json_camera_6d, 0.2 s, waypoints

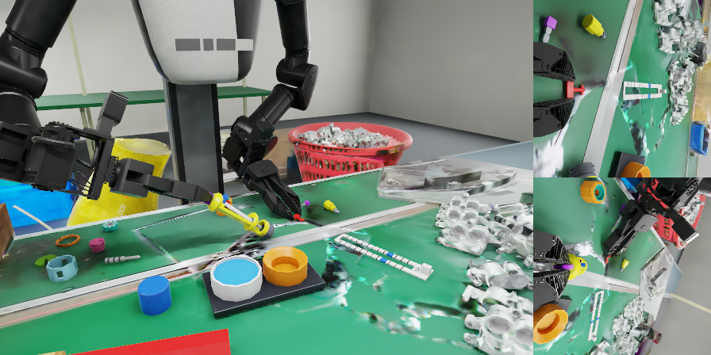R -116 37 619, 79 25 55, 58 -5 -81, 6. L 67 89 787, 60 69 -40, -72 25 -65, 21. Camera 366, -2 -94 -34
{"right": {"position": [-0.116, 0.037, 0.619], "rotation": [0.177, -0.966, 0.188, 0.583, -0.051, -0.811], "gripper": 0.006}, "left": {"position": [0.067, 0.089, 0.787], "rotation": [0.351, -0.683, -0.641, -0.716, 0.245, -0.653], "gripper": 0.021}}

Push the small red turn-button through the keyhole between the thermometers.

{"right": {"position": [-0.112, 0.037, 0.620], "rotation": [0.158, -0.974, 0.162, 0.566, -0.045, -0.823], "gripper": 0.000}, "left": {"position": [0.066, 0.089, 0.787], "rotation": [0.352, -0.682, -0.641, -0.716, 0.246, -0.654], "gripper": 0.006}}
